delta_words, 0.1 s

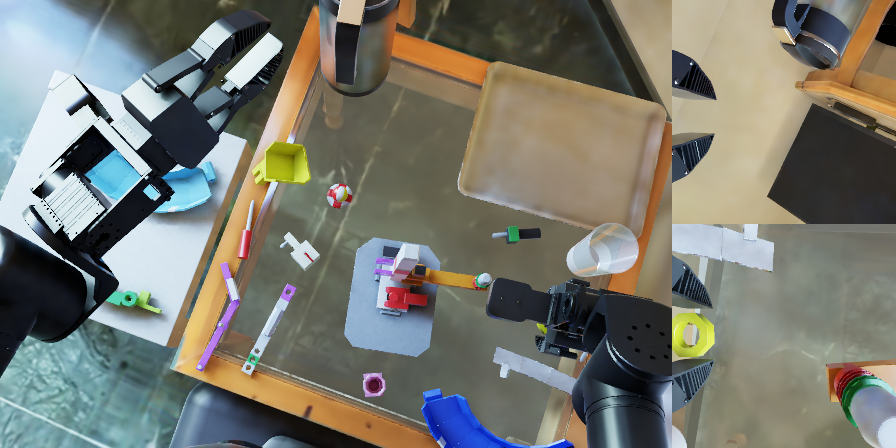R 308 1075 61, -1 100 1, 22 -1 98, 42. L -70 657 309, 71 -1 71, -29 -92 27, 29. Camera 1086, 0 98 19, 100 0 0

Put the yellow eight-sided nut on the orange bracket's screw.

R right 5 up 1 tipaway 0 close 42 L right 0 tipaway 0 open 1
